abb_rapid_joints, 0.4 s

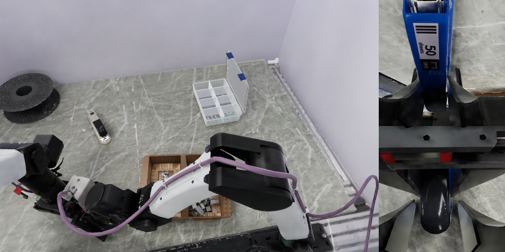R joints 76 118 65 17 10 7, 151 187 22, 37 73 -58, 90 -45 0, 57. L joints -10 79 41 -56 9 -75, 164 212 37, -8 -16 -98, 90 -43 -1, 27. Camera -137 -12 711, 62 -11 -77, -18 -98 0
T_ROB_R: MoveAbsJ [75.6,118.1,65.1,16.7,9.8,7.1], vmax, fine, tool0;
T_ROB_R: g_MoveTo 57.1;
T_ROB_L: MoveAbsJ [-10.2,79.1,41.2,-55.7,9.1,-74.9], vmax, fine, tool0;
T_ROB_L: g_MoveTo 27.1;

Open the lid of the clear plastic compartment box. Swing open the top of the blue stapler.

T_ROB_R: MoveAbsJ [75.3,119.1,65.3,16.9,8.8,6.4], vmax, fine, tool0;
T_ROB_R: g_MoveTo 37.4;
T_ROB_L: g_MoveTo 21.1;
